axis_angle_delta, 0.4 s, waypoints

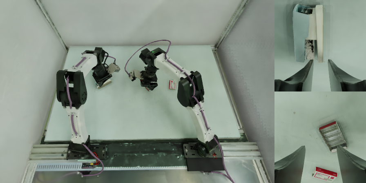R 380 -44 64, -14 24 -96, 98 19 -9, 55. L 407 272 49, 5 -7 -100, -85 -52 -1, 25. Camera -104 35 867, 48 0 -88, -1 -100 -1

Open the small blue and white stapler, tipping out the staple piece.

right gripper: 5.6
left position: -0.3 0.3 -1.1; rotation: 0.12 0.99 -0.03 0.2; gripper: 2.4
